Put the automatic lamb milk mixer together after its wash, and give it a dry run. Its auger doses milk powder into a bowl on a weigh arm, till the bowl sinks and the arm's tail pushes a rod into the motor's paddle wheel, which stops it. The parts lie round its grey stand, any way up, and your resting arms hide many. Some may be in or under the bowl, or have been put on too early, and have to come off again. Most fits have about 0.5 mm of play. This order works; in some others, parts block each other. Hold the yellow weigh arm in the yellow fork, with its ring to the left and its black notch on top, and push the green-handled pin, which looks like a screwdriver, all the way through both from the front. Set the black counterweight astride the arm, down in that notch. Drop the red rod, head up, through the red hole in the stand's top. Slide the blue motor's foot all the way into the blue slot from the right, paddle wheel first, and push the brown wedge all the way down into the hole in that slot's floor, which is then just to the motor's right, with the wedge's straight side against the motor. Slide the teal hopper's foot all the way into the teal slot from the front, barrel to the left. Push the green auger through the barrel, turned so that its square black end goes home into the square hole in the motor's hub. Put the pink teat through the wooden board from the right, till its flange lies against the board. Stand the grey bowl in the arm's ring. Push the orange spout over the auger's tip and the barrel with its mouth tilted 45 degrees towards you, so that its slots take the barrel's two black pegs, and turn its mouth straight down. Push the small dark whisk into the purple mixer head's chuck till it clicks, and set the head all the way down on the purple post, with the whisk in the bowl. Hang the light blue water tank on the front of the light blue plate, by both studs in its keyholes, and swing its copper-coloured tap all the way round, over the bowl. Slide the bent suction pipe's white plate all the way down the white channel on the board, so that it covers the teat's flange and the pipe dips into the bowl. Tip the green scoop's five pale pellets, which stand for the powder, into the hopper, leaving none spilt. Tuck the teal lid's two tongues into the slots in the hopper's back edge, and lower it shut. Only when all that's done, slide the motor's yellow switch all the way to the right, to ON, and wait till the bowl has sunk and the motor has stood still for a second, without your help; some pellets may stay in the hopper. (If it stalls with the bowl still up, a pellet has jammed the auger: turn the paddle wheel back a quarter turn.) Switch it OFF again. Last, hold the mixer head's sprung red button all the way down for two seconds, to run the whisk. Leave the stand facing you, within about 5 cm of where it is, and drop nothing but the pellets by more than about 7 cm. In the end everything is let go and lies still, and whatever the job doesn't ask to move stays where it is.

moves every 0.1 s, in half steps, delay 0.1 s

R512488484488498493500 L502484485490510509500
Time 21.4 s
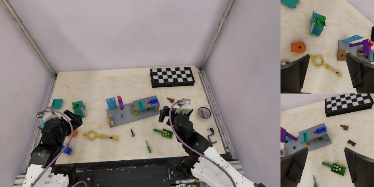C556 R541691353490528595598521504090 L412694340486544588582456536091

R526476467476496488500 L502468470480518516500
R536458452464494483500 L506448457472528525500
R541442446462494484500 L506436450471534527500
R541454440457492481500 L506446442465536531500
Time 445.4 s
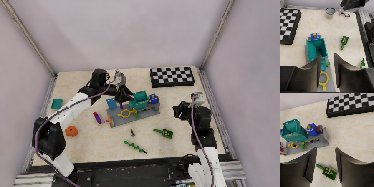C556 R553691360474529592594529517047 L490682369596528505507493400032

L448528407485536525500
L453548412482536524500
L453558412482536524500
L462542426487532518500
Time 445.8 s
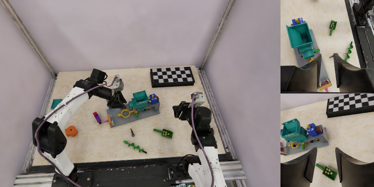C556 R553691360474529592594529517047 L482687359590542488493486401032

L463544430489532518500
L465550431491532519500
L467552437494530521500
L470564440492530521500
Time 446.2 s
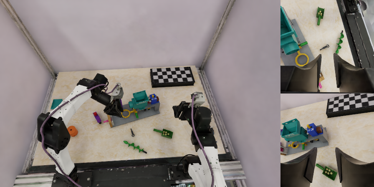C556 R553691360474529592594529517047 L477696351583549473482478404032

L474572439492530521500
L476580438488530522500
L482590439488530522500
L488590439488532522500
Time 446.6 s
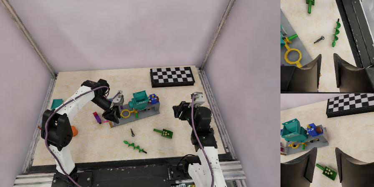C556 R553691360474529592594529517047 L473706346574556464475473407032

L493584442489530520500
L497580449491528519500
L500572456492524517500
L502562464495522512500
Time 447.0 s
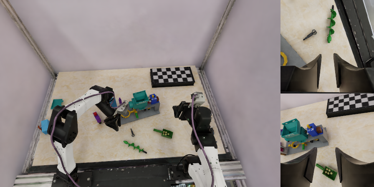C556 R553691360474529592594529517047 L472720340564561452468464412032

L502550470496518509500
L503540474498516507500
L503532476497516505500
L505528476497514505500
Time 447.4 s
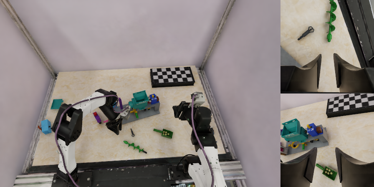C556 R553691360474529592594529517047 L472728338558563448466461414032

L505524474495514504500
L503522474497512503500
L503520474495512504500
L502520472495512504500
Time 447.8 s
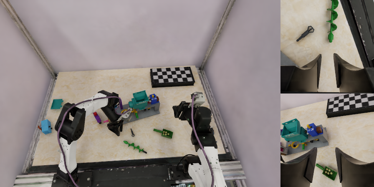C556 R553691360474529592594529517047 L473731338555564447464461415032

L503516474495512504500
L503510476497510503500
L501504477496510501500
L500500477496508501500
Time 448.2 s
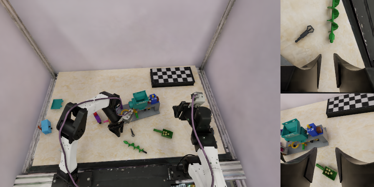C556 R553691360474529592594529517047 L473734337554564446463460416032

L499500475494508502500
L499500475494508502500
L500498477494508502500
L498498480494506502500
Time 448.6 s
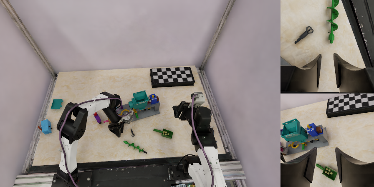C556 R553691360474529592594529517047 L474734336553564445462460417032

L495498485494504502500
L493498492
L496498495
hold
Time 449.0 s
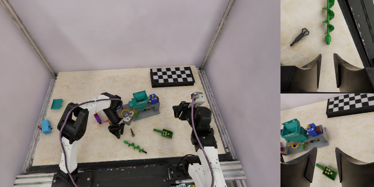C556 R553691360474529592594529517047 L474734334551564442460458418032

hold
hold
hold
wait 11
R474512489495494489485 L493486506501490498500
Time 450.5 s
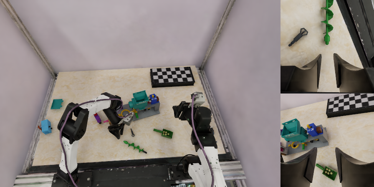C556 R553691360474529592594529517047 L473734334551563442460458419032

R450524477489490478485 L486472510503482497500
R447526474489488476489 L484470509503480495500
R449530469487492470500 L483452513506474492500
R460528470488498466500 L485438519509468489500
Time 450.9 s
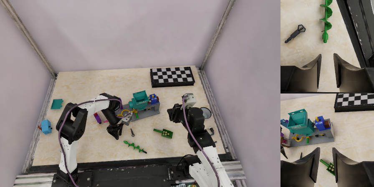C556 R543694356467534588594524526032 L471734333552563443464456418032

R465524473490500465500 L491438517509470487500
R458524471487498464500 L491436517508466485500
R465526473489502464500 L491438517508466483500
R465524475490504465500 L490442515506466484500
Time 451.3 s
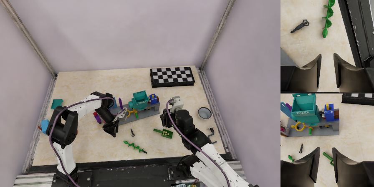C556 R533699351465544583594512533032 L467727335560564453474459412032

R456524469490502465500 L489438518508464483500
R458524471490504465500 L489436520508462483500
R456520471490504467500 L487438518508462483500
R456520469491504469500 L487436520507460481500
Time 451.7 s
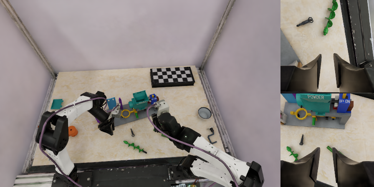C556 R522704345468555577592499540032 L463720336569563464488461409032

R456522469490504467500 L485438521507460481500
R456516469493502471500 L487440518507462481500
R451516468493500469500 L485440521507462481500
R453522466492498467500 L485440521509462481500
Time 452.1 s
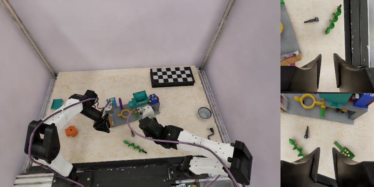C556 R512709339473565571588487545032 L459714338577561479504463407032

R457520469492498467500 L487444520509464481500
R455524467492498465500 L485444521509462481500
R455524467491496463500 L484444523509460481500
R462520471494496466500 L484450523509464483500
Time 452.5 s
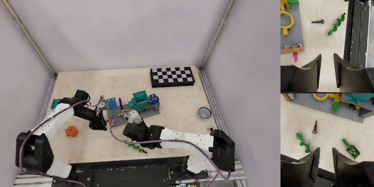C556 R501713333479573565583478551032 L455708339581558495519464409032

R462524469493494462500 L480448525511462482500
R463526467490492459500 L479446527511460482500
R472520475494492464500 L484452523511466482500
R473528472491490461500 L481448527513464482500
